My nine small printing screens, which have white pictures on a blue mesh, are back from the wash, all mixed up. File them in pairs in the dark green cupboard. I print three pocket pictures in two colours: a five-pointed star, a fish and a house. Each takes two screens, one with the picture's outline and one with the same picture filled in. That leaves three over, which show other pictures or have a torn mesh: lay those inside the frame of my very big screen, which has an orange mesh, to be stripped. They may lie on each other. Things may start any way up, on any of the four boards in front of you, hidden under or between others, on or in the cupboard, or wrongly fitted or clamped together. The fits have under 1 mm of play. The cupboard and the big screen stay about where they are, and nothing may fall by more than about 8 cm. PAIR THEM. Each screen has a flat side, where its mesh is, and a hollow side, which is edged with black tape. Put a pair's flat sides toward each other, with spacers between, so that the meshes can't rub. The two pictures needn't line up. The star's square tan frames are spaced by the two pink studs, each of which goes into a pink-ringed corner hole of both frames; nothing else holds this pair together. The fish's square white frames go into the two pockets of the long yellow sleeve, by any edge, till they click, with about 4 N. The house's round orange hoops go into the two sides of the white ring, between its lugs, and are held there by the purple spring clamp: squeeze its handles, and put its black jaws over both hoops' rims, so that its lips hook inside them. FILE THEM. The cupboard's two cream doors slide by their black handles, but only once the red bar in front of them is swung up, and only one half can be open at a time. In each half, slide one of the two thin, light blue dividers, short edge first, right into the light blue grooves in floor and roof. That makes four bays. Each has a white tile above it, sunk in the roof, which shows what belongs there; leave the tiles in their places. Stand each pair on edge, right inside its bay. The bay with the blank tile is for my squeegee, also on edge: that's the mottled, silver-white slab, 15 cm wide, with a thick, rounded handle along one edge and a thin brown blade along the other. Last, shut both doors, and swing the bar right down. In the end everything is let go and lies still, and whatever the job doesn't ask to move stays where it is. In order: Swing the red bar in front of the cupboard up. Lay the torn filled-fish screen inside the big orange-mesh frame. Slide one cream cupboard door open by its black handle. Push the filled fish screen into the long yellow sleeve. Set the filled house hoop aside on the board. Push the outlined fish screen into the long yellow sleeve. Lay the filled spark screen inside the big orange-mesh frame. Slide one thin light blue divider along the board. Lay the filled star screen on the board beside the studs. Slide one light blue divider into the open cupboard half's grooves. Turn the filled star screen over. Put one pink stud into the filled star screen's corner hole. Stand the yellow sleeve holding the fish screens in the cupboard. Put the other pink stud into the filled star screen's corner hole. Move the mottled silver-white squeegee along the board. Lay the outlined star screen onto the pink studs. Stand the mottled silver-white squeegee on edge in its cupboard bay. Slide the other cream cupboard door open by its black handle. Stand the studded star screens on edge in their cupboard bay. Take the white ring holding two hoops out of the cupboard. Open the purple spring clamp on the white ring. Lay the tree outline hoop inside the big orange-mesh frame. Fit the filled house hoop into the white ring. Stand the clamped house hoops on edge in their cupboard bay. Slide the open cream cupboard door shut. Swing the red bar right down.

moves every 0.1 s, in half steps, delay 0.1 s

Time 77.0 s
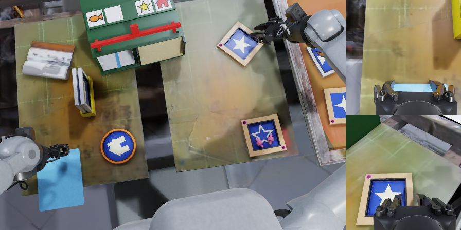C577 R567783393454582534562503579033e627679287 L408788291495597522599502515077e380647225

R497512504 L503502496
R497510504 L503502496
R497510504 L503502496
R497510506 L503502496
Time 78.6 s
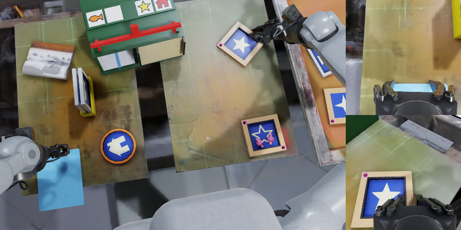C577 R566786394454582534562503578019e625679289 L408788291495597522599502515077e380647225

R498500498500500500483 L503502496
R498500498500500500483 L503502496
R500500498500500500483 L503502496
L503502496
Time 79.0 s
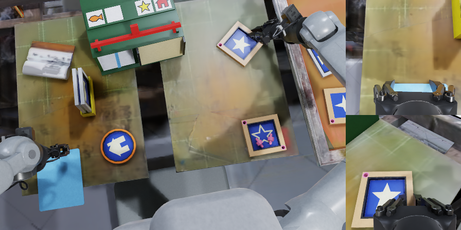C577 R566786394454582534562502578018e625679289 L408788291495597522599502515077e380647225

L503502496
L503502496
L503502496
L503502496
L503502496
L503502496
L503502496
R500478500 L501492504498500500460
R500458500 L500480510498500500460
R493452495502492502490 L500456514502500500460
R490460488502484502490 L495436517504502503478
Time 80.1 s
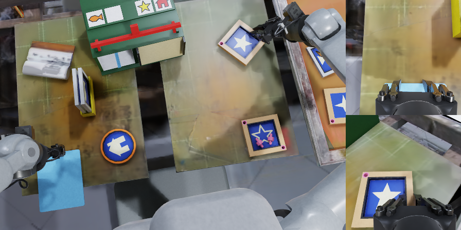C577 R566782393454583533561502579018e626678288 L408786290496598520599501515043e381645225

R481468465502474500490 L498448514501506504491
R474468447504466499490 L498466512501510504500
R456472416504454501490 L500476512501520508500
R445474396504446501490 L500478514502528512500
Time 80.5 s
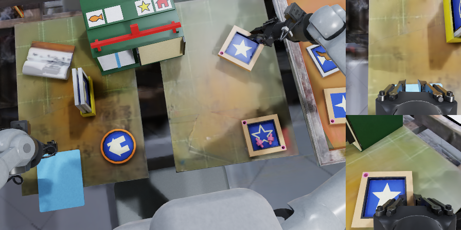C577 R561776384448582524542500591018e628675284 L408778292494598520599504509028e384640222

R441480384504444501490 L503478517501540516500
R438482379504444501490 L505476519499548518500e543454537
R438488377502444498490 L507474521499550520500e558442545
R436490377502444498490 L501474516498552524500
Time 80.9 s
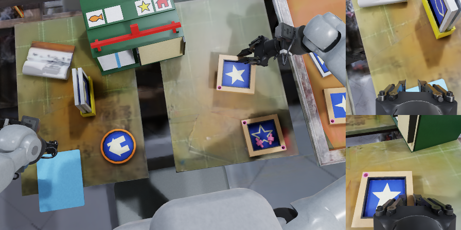C577 R548772357444583501497497600018e631673279 L407773294487597523595519474028e391633227

R436494377502444498490 L511476508495552517500
R436496375502442498490 L518476503494552511500e554454517
R436500375500440498490e487496518 L522472499495554505500e562448508
R436502375501440496490e477494529 L522472487491554503500
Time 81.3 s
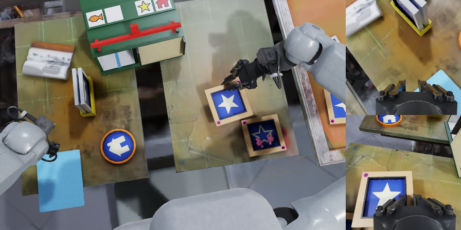C577 R536771332449584480457496590018e629671281 L410769294488596524575524438028e399625230

R436506377499440496490 L525476482490548498500
R438510375499438496490 L527476484490546496500
R443516384497438495490 L537478469485542490500
R449518387495436495490 L547478457480540483500
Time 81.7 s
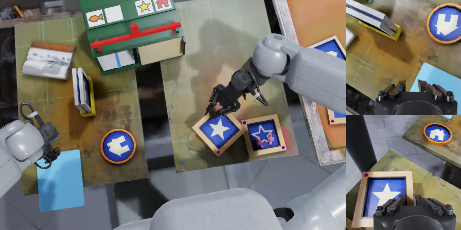C577 R525773308463584461424497565018e621668290 L417765287500599516550514414028e405620227

R458524406495442495490 L548478453477538478500
R466528422493446495490 L548478451475534476500e476514484
R479528450493458495490 L556482440472526471500e459528490
R488528474494470497490e441516543 L569486432469520465500
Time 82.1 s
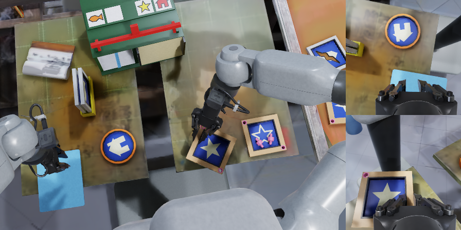C577 R518777294481583448407500536018e608667300 L427761275518598496530490405028e403620226

R496530489496482497490 L566492425465512464500
R497532493496490497490 L565496423461504464500
R499534496 L563500423459498461500e439566525
R498534498 L559502422459494461500e430580520
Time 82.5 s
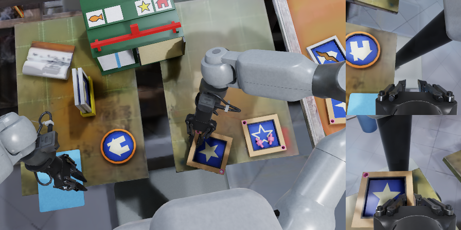C577 R517784292488583445403503524018e600670306 L443759255546582464515454413028e394630230

R500520498 L552506429461486464500
R500508498 L545510434463480466500
L522508463479488481500e465552501
L504504490495496495500e483522493
